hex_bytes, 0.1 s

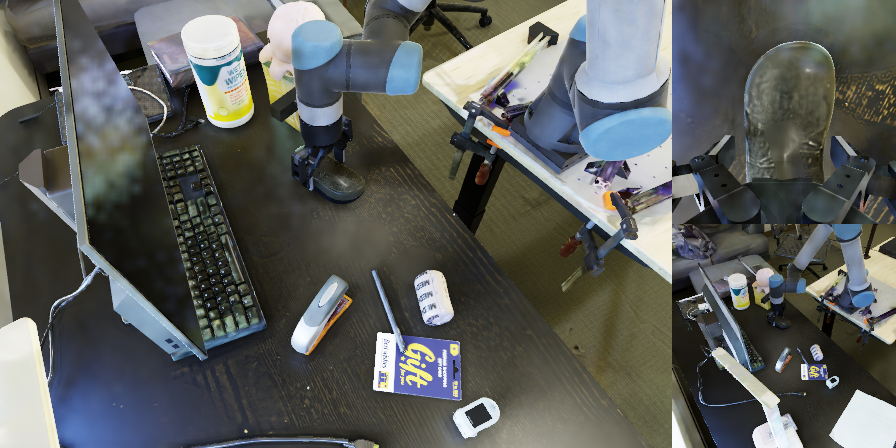R -34 680 592, 1 100 0, 65 0 76, 85. Camera 718, -1 82 57, 100 2 0

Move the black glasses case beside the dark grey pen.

800801810800800800000
